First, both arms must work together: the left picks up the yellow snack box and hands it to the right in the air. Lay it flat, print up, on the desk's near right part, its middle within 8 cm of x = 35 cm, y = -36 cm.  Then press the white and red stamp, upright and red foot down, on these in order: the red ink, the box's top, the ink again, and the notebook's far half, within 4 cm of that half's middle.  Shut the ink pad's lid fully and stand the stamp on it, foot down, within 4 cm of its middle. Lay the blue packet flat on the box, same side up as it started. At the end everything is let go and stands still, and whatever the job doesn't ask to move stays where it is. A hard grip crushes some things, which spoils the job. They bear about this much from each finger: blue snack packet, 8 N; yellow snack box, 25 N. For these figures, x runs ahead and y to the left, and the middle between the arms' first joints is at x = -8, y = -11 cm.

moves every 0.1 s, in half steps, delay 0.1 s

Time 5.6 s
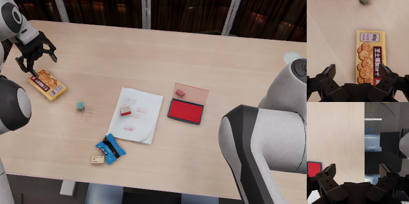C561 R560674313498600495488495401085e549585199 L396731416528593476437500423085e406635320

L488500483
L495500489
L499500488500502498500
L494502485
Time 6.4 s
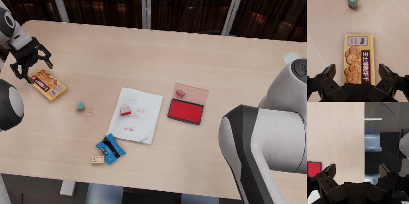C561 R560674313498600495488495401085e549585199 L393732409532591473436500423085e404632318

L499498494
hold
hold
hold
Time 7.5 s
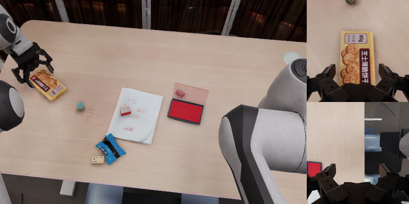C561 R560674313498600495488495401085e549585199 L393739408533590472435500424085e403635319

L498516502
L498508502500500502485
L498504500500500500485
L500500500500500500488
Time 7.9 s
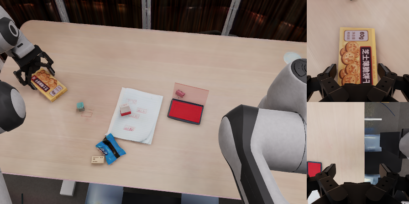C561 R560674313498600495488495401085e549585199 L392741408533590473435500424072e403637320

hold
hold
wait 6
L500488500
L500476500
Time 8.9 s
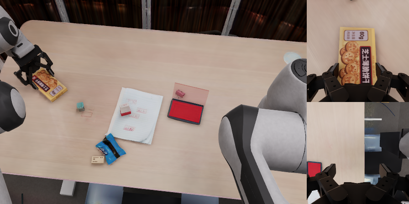C561 R560674313498600495488495401085e549585199 L393741408533590472435500424070e403636319

L500454500
L498438500
L498458498
L498484498
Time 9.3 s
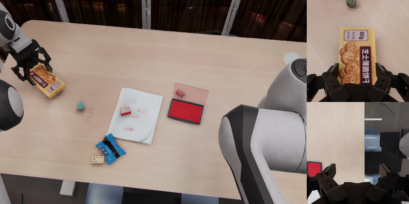C561 R560674313498600495488495401085e549585199 L393732409532591473435500424070e403633318

L498504498
hold
L498492502
L500496500
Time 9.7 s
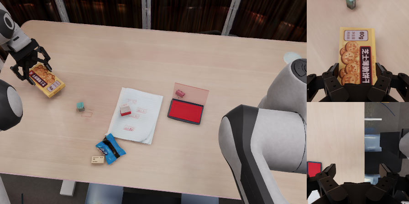C561 R560674313498600495488495401085e549585199 L392733408532591473435500424070e403632318

hold
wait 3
R487506511500500502500 L511474495500496500500
R476514523501500506500 L523448489500492500500
R467520532501500508500 L544444479500492502500
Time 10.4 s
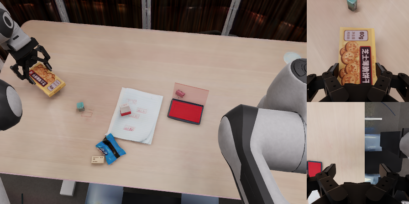C561 R559674314497600495488495401085e549585200 L394730408533590473437500422070e404629317

R469518532501500508500 L555460472500492502500
R469514530503500506500 L565488469500490500500
R469514528503500506500 L563492469500490500500
R469518530501500506500 L561490467500490500500
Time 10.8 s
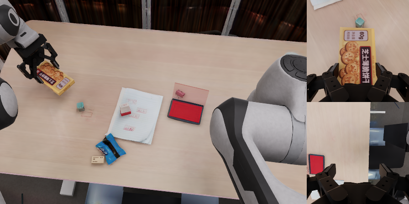C561 R552678320492600497489496401085e551582207 L407722402535590475443500418070e409615311

R469518530501500508500 L565492467500490500500
R469516532501500508500 L565496467502490500500
R467514530501500508500 L563496467502490502500
R469516530501500508500 L563496467500490502500
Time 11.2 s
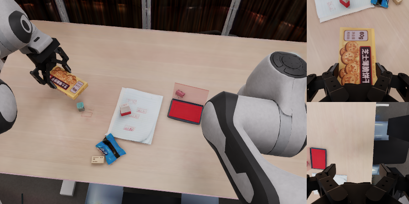C561 R546682326486599497489496401085e552580214 L420720396537590478449500414070e413606306

R469516532503500508500 L567496468500490500500
R469518530503500506500 L565498469500490500500
R469516528501500506500 L561496467502490500500
R467516530501498508500 L563494467502490502500
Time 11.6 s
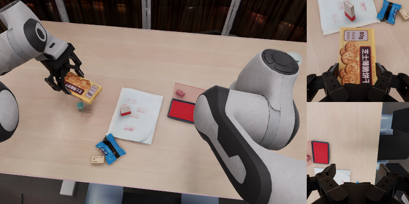C561 R541684331483598499489497401085e552579220 L432720391538590480454500411070e417601301

R469516532501500508500 L565494469502490502500
R471518531501500508500 L565498469500490500500
R469518530501500506500 L563498469500490500500
R469516530503500508500 L561496467500490500500
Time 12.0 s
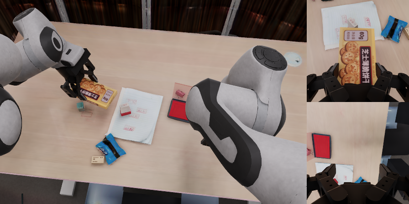C561 R534688337477597499489497401085e552578228 L447719384539590483462500408070e423595295

R469516530503500508500 L563494467500490500500
R469516530501500508500 L565494469500490500500
R469518532501498506500 L561498469502490502500
R467518532501498508500 L563496469502490502500
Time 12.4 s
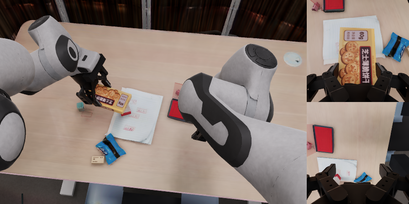C561 R528692343472596501490498401085e552578235 L460718378540591486468499405070e427591290

R469516530503500508500 L565496467500490500500
R471518527503500508500 L563494469500490500500
R469518530503500506500 L561496471500490500500
R467520530501500508500 L561496469502490500500
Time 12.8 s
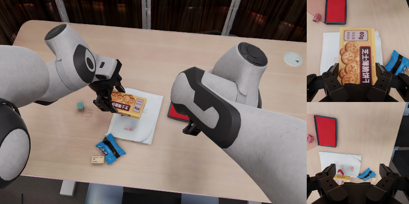C561 R522695348468595502490499401085e550578243 L474717372541591489475499403070e431588286

R469520532501500508500 L565496469502490500500
R473522529501500508500 L561496469502490500500
R473524527501500506500 L563496469500490500500
R480516516 L536496482500494500500
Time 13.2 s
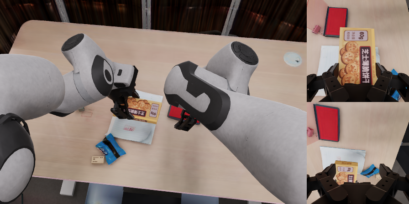C561 R516699353463593503490499401085e549579250 L487716365542590492482500402070e434587282

R483514514502500504500 L530498485500494502500
R485514514503500506500 L528498485500494500500
R484520516 L540498479502494500500
R489516511 L527498485
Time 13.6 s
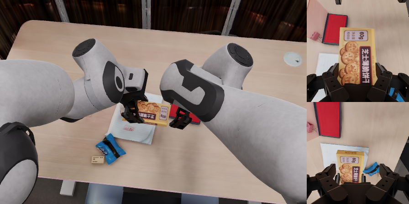C561 R513702356461592503490499401085e548580254 L495715362542590494486500401070e436586280

R493508509500500502500 L513498491
R494508505 L513498492498498500500
R494512505500498504500 L519498490498496500500
R495514507 L517498492
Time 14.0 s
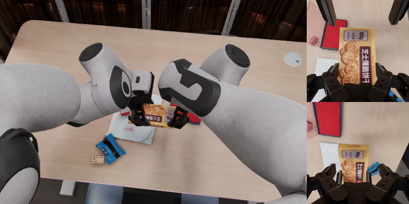C561 R512704356460591503490499400085e548581257 L498715360542590494488499401070e437586279

R495510507 L511498495
R496508504 L511500493502498500500
R494508505500500502500 L513498492
R494510505 L513500491500496502500
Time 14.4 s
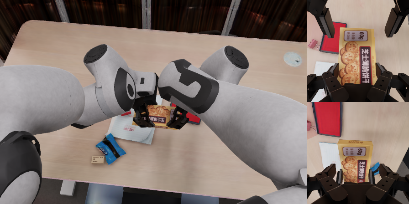C561 R512706357459591503490499400085e547582259 L501715359542590495489500401070e438586279

R496508504 L508498495
R498504504
hold
hold
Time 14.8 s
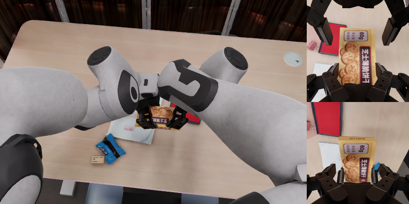C561 R511707358458591503490499400085e547582260 L502715359542591496491499400070e439585279

hold
hold
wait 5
R494514501500500504500
R488524501501500506500
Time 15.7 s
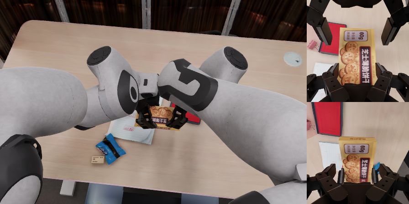C561 R511707358458590503491499400085e547583261 L502715359542591496491499400070e439585278

R488530501503500506500
R490522503
R492512501
R494512499
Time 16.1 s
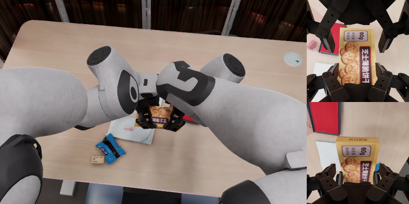C561 R509712358455589504491500400085e546584264 L502715359542591496491499400070e439585278

R494514501
R496512500
R494510503
R494510503
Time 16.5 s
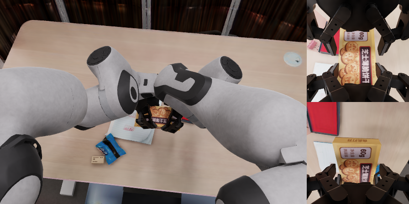C561 R508714358455589504491500400085e545585265 L502715359542591496491499400070e439585278

R494508501
R498504500500500500485
R500498500500500500485
R500498500500500500488
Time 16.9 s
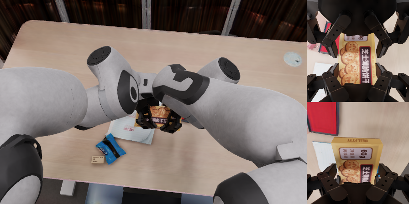C561 R507716358455589504491500400077e545585266 L502715359542591496491499400070e439585278

hold
hold
hold
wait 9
L500500500500500500515
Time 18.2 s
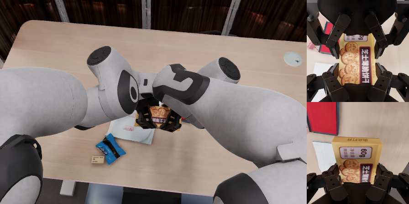C561 R507715358455589504491500400070e545585266 L502715359542591496491499400070e439585278

L500500500500500500515
L500500500500500500512
hold
hold
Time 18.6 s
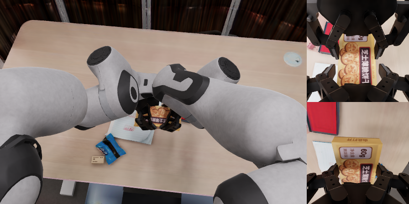C561 R507715358455589504491500400070e545585266 L502715359542591495490499400085e439585278

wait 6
L496492500
L490482501
R525506493 L480460500
R551512484 L472446499
R570514478 L476458501500498504500
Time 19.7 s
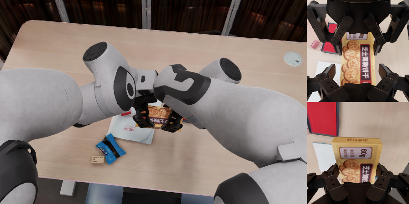C561 R512717357456590504491500400070e546585266 L499708359542591496491500400085e438584275

R562508477 L484480502499494508500
R554506480500500500500 L489506505499492512500
R556510480 L485508510499490512500
R560512479 L483510510499490512500
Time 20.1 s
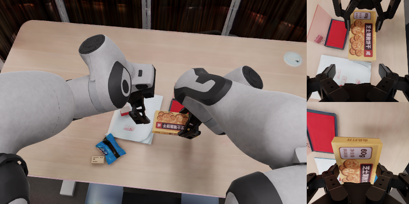C561 R525719353456590504490500400070e549584264 L495706360536593498496499400085e437582271

R562512479 L485512510499492512500
R558510479500498498500 L487514509499492512500
R558510479 L487514509499490512500
R558510479 L485514510499490512500
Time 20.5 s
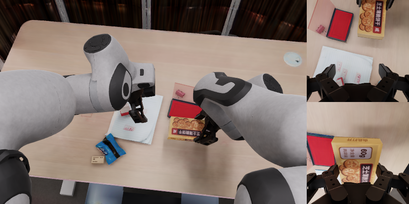C561 R537722349457590504491500400070e552584264 L492708362528596499503498400085e437583272

R560510479 L487514509499492512500
R560512479 L487516509499492510500
R556512480 L487516509499490510500
R556518482500500498500 L487514509499490512500
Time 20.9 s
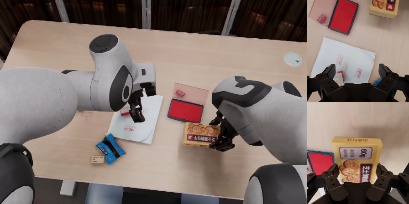C561 R548724345457590504491500400070e555584264 L490710363522598500509498400085e438584274

R558524481 L487514508499492512500
R555532484 L487514509499492512500
R547534485 L485514508499492512500
R528524495 L493508507499494508500
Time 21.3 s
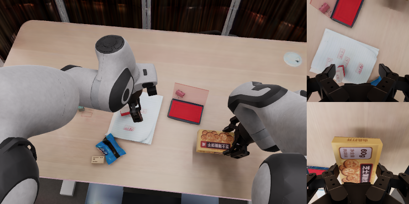C561 R560729341458591503491499400070e558585266 L487713365514599501516498401085e438584276

R514524500 L496506504499496506500
R508528501 L492508505499496506500
R510534499 L491510505499496506500
R510528501 L494508503498496504500
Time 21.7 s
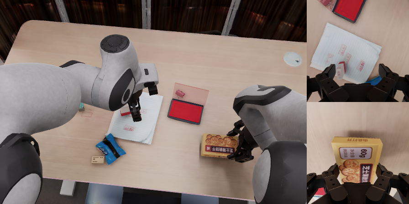C561 R564736339458591503491499400070e559587270 L485715366509600500520498402085e439585278

R503510506 L498502502
R500510504 L496504502501496506500
R498514502 L492508505501496508500
R500518502 L491512505499496508500
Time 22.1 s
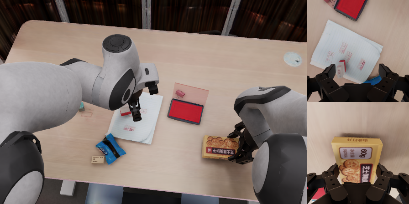C561 R565738339458591503491499400070e560589273 L484715366506600501522499403085e439586279

R498514504 L491512507499494508500
R498510504 L489510507499492508500
R498508504 L492508505499494508500
R500506502 L496506502
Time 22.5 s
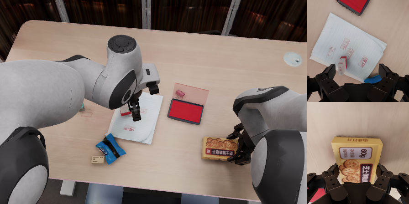C561 R565741339458591503491499400070e560590275 L482717367501600500527499404085e440587281

R500502504 L498502504
hold
hold
hold
hold
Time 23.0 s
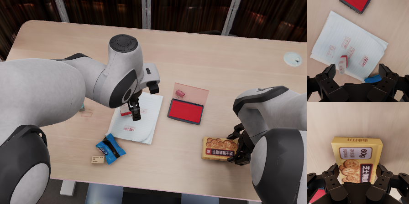C561 R565741340458591504491500400070e560590276 L482718367500600500527499404085e440587281

hold
hold
hold
hold
R500500500500500498515 L484508516500500500479
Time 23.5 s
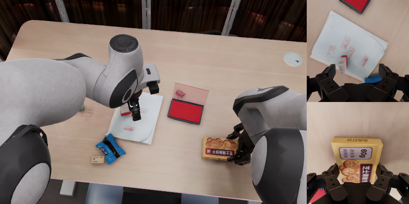C561 R565741340458591504491500400070e560590276 L482718368500600499527499404085e440587282

R500500500500500498515 L468516534500500500479
R500498500500500498512 L458530543500500500482
R502494498 L466536540502500500492
R512472497 L484546522502502500487
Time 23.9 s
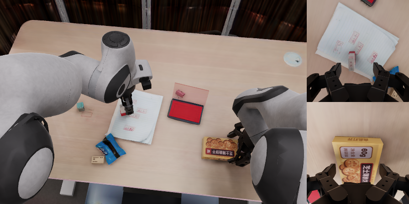C561 R565741340459591504491500400085e560589274 L475723374500600499527500404064e439590287

R522450496 L491552513500502500487
R530436499 L494544505500500500478
R530440503500500498500 L499526506502500500488
R541454508 L500504502502500500460
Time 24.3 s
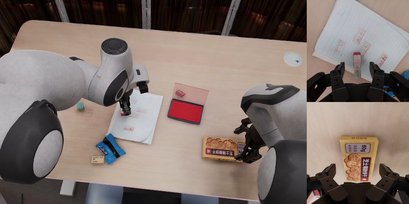C561 R569731340459591504491500400085e561586269 L474731376500600499527500404045e440594293

R549460511498500496500 L502498500500500500460
R560468513 L500498500500500498462
R562470515498500496500 L500496500500500498470
R560476515 L500496498500500498481
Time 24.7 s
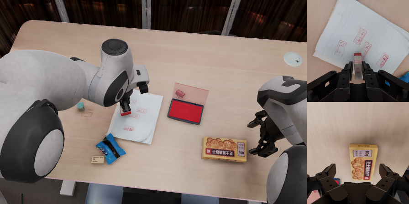C561 R580724343461592504490500400085e562585265 L474732376500600500527500404017e440594293

R560480515500500496500 L500496498500500500485
R556482516 L502492498500500500485
R548484513500500496500 L500488498500500500485
R537488510 L500484500
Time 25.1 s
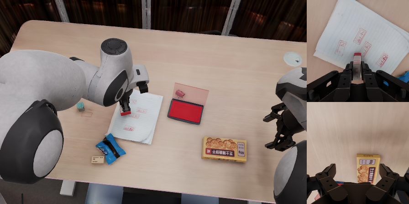C561 R593719346463593504490500401085e565586266 L474730376500600500527500404015e440594292

R521496504 L500490498
R517496504 L502490498
R519494506 L502490498
R523492506 L500486500
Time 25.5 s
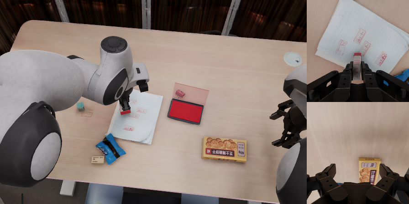C561 R596718347464593504490500401085e566586267 L474729376499600500526500404015e440593291

R519494504 L500488498
R514498502498498498500 L500490498
R513496505 L500490498
R515496504 L500490500
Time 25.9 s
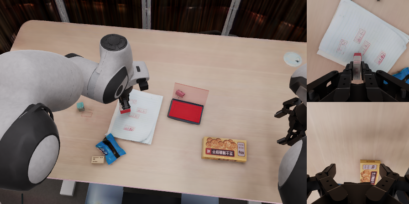C561 R600717348464593503490500400085e567587268 L474726376499600500527500404015e439592290

R514496502 L500492498
R510498501 L502496498
hold
hold
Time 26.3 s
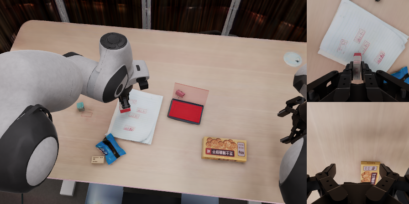C561 R602716349464593503490500400085e567587269 L474725376499600500527500404015e439591289

hold
hold
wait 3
R525492507500500498500 L524490501
R552484512 L551480502
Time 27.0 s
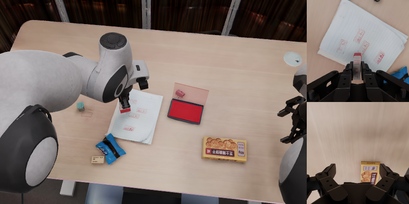C561 R603716349465594503491500400085e567587269 L474725376500600500527500404015e440591289

R542486512 L573482502
R514496502 L573490502
R492504499 L567502507
R496502500 L567502509
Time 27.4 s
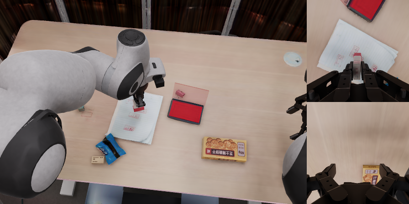C561 R609714351465594502491499400085e569589270 L488722376500600500526500404015e443592289

L571500506
L571502504
L569504506
L567504507
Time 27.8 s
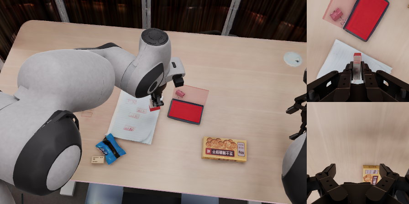C561 R609714351465594503491499400085e569589270 L503722376500600500526500404015e448596292

L569502506
L571502506
L569506506
L561510507
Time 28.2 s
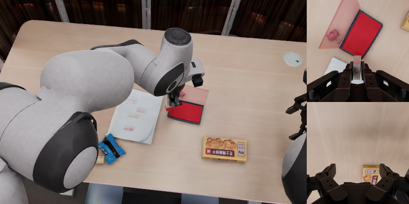C561 R609714351465594503491499400085e569589270 L517722377500600500526500404015e454600295

L539508506
L529514505
L525518505
L527522505
